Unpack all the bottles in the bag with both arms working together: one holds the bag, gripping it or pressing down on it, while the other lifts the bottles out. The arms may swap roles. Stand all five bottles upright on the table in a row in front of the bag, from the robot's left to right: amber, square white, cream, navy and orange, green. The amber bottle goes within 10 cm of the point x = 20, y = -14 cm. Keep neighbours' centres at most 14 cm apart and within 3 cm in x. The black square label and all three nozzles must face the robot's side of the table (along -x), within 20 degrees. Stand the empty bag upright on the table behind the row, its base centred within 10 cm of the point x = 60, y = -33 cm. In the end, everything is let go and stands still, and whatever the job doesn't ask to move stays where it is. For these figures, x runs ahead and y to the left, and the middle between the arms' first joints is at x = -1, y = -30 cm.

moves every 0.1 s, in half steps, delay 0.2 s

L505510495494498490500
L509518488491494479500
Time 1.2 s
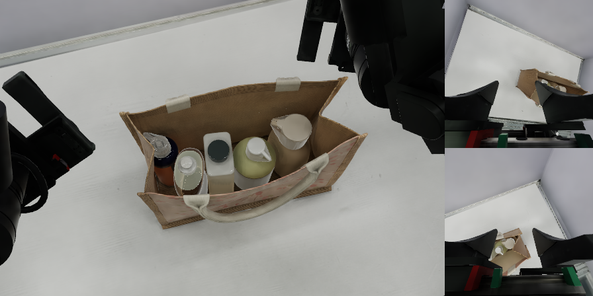C570 R539615330509554584599500489088 L444614290474561575583474550088

L517528482484492467500
L521532481482488456500
L524530479479484451500
L529526476480482448500
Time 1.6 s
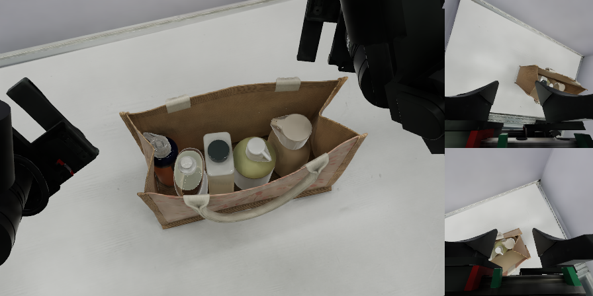C570 R539615330509554584599500489088 L446618288479569569579471554088

L533518475481482446500
L535518474479482445500
L535514476477482445491
L537514476476482447491
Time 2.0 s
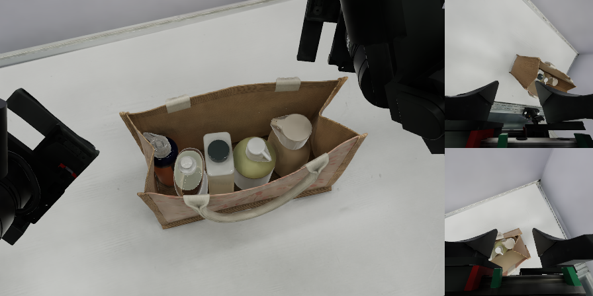C570 R539615330509554584599500489088 L449624284490580559566461564088

L538510479476482447484
L539508477474482446490
L540506479474482448485
L540506479472482448491
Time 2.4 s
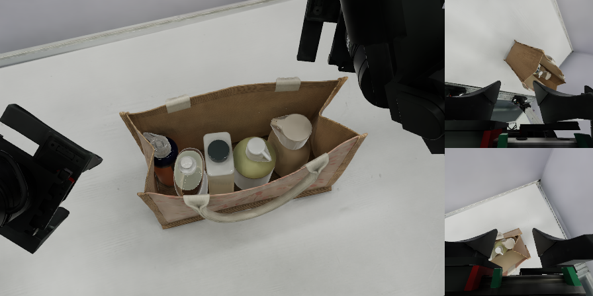C570 R539615330509554584599500489088 L453627281505587548551456574071

L542502480472482448485
L540500479472482448490
L540502479470482447485
L540506479466482448491
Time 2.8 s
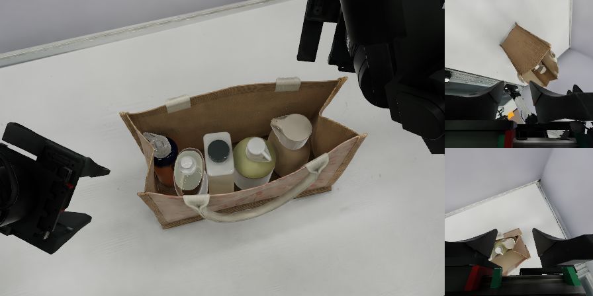C570 R539615330509554584599500489088 L458628279523590538532456584053

L542510480462484447493
L542506482462484447500
L542504482462484447500
L542502482462484447500
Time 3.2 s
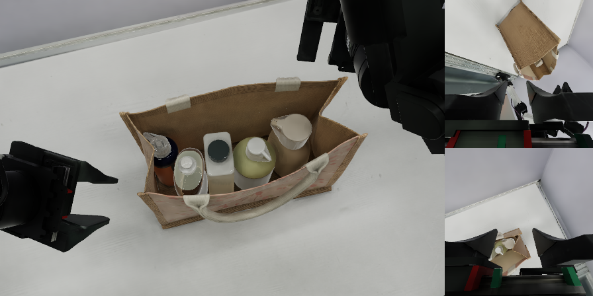C570 R539615330509554584599500489088 L462630277538588529518463591045

L544500482459484449500
L545498485459484449500
L542504490466488456500
L537508493471490466500
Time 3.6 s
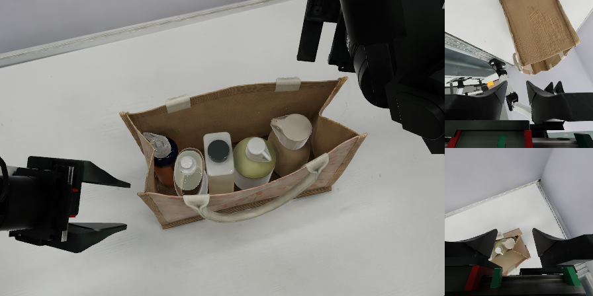C570 R539615330509554584599500489088 L467631275554582519505475597045

L531508500480492474500
L528504503487494478500
L526504504490496481500
L524504502492496483500
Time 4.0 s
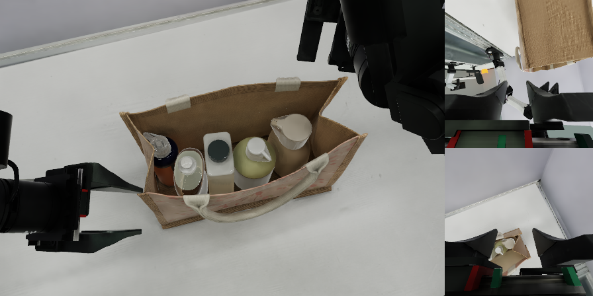C570 R539615330509554584599500489088 L470634274562578512498486599045

L526500502494498484500
L525500500493498486500
L521494499497498487500
L517490498497498489500
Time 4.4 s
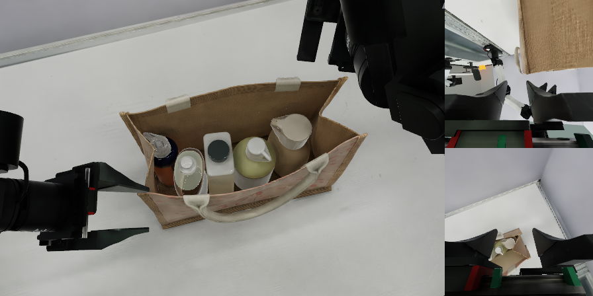C570 R539615330509554584599500489088 L472637275564576510496489599045

L513488497499500489500
L514484495499500489500
L512484495498500491500
L512484495498500491500
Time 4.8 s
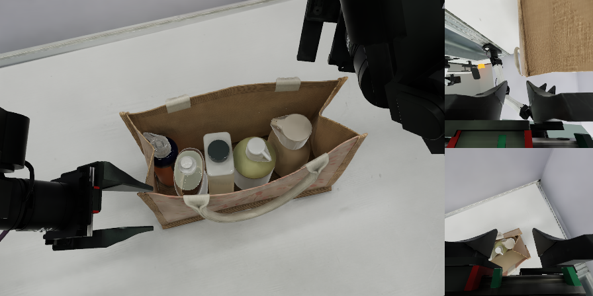C570 R539615330509554584599500489088 L473638276565575510495490599045

L510486494498500491500
L508488494
L503492495
L501494496
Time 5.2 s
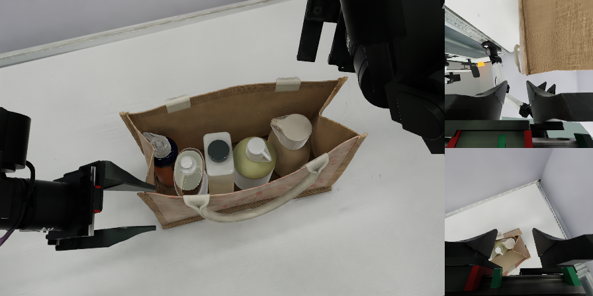C570 R539615330509554584599500489088 L474636276568573510495491599045

L501496496
L499498496
L499498496
hold
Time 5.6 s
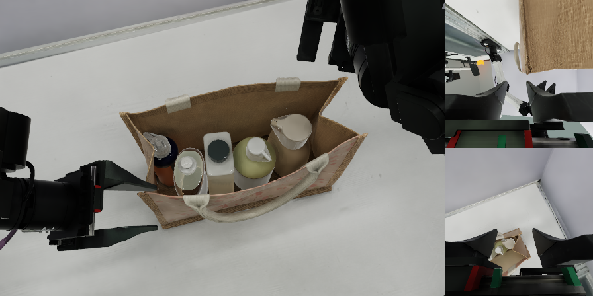C570 R539615330509554584599500489088 L474636275568572510495491599045

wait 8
L508522510498502501500
L518540519494504500500
L528554521492506500500
L532564527490506500500
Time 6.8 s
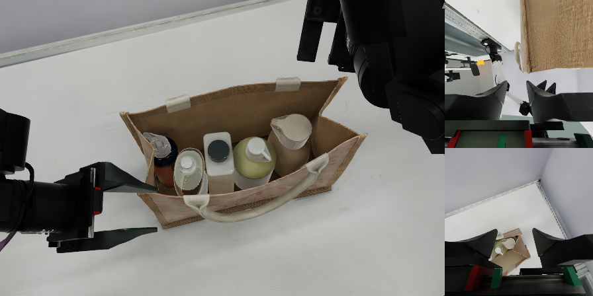C570 R539615330509554584599500489088 L475636274569572509496492600045

L528564530490504500500
L523556531492502498500
L512550526493500502500
L507550522491500504500
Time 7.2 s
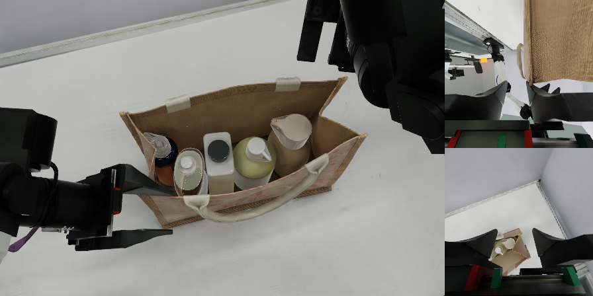C570 R539615330509554584599500489088 L480640275571571505499494600045

L501546521492498506460
L497540520492498506460
L496538517492498506467
L496536516492498506495
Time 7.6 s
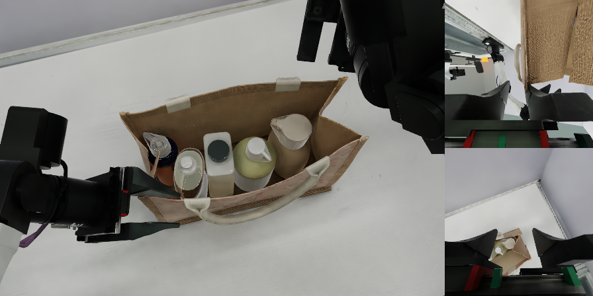C570 R539615330509554584599500489088 L481642276571570504500494600005

L496534516492498506495
L496532516492496506495
L500540500496496507495
L504548484500496508495
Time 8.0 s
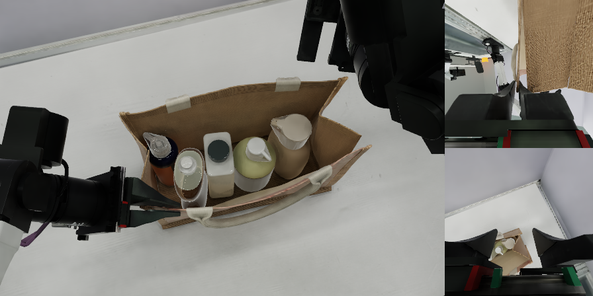C570 R539615330509554584599500489088 L481642276571570504500494600005

L505570472504496509495
L505576472514496512495
R492516475496506501500 L502584492519494513495
R486530449489510503500 L496592516523492514496
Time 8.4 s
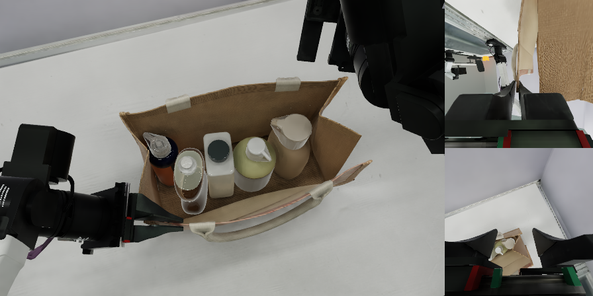C570 R539615330509554584599500489088 L483648269572569501502496600005

R487534445489512503500 L493580529517492513496
R488534431487514503500 L490582531513490514496
R496530425491520504500 L491580529509490515496
R499530415491524504500 L489584526511492515496
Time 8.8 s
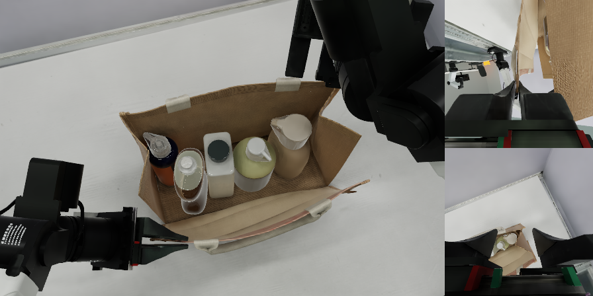C570 R535622325510560579599501487088 L483657267571569509503485599005

R505518429495520503500 L490568522507492514496
R509518432495522503500 L491570520507492514496
R513526433495524503500 L489574518507492514496
R509536422491526502500 L489584518509492515496
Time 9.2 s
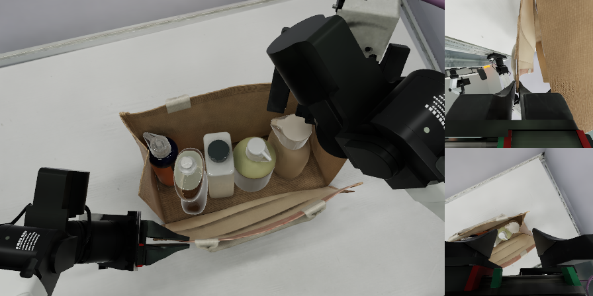C570 R531628315513566574598502481088 L483663268571570512502480598005

R510526436494522500500 L490572516505492514496
R512534445494524500500 L488570516503492513496
R516546454494526499500 L488570516503492513496
R513566450490528498500 L485578517502492515496
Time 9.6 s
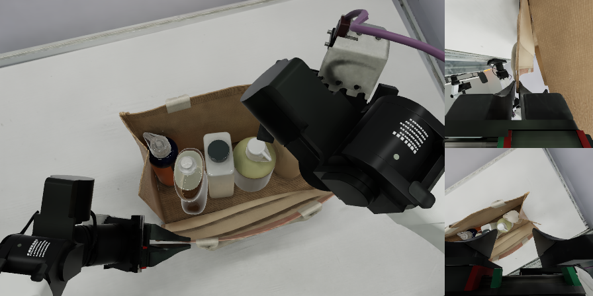C570 R529634305518571568596503473088 L483670269570569517502474597005

R510546459495522497500 L486570515500492515496
R504544491496520499500 L486560515497492514496
R499544518497518497500 L486554513495492513496
R496556532493516494500 L486550513494492515496
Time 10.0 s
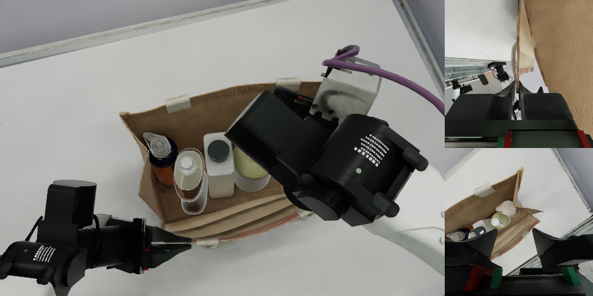C570 R529643299523574562593502463088 L483673270570569519502471596005

R492554531493514494500 L486550513492492515496
R495538536497510497500 L486548513492490515496
R498516534 L486548513493490513496
R499504537 L487548511493490513496
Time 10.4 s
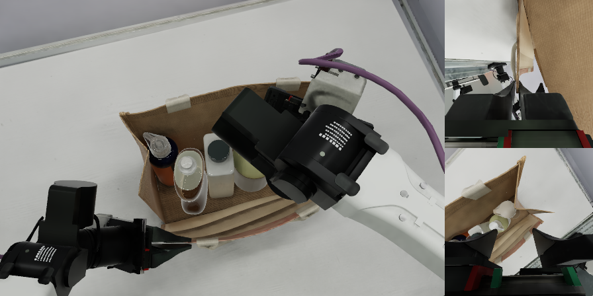C570 R528652303530576557590496457088 L483673270570569519502471596005

R498502534 L487548511492490515496
R496500532 L487546511492492515496
R493498529 L487546511492490515496
R493494529 L487546511492490515496
